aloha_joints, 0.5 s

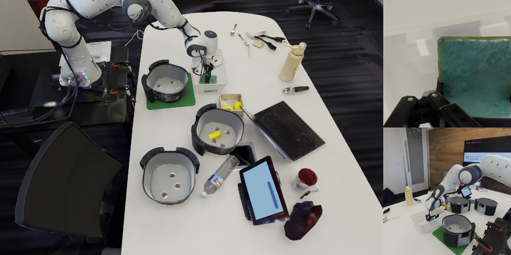R joints 8 71 -6 -77 9 147 13, 692 47 13, 0 0 -100, 26 97 0, 71. Camera 443 -1034 1120, 7 55 -83, 99 -13 0
[0.148, 1.232, -0.097, -1.342, 0.156, 2.573, 0.234, 0.80]

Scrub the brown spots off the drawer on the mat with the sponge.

[0.162, 0.959, -0.108, -1.550, 0.139, 2.507, 0.238, 0.35]
